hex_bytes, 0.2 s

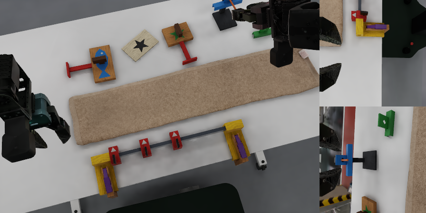R 249 721 573, -23 71 67, -94 0 -33, 37. L -265 714 163, 6 97 -23, -97 0 -26, 41. Camera 856, 0 94 34, 100 0 0

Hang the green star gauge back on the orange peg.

7F680B92D7FC7F97FE9F78008008008008008008E6
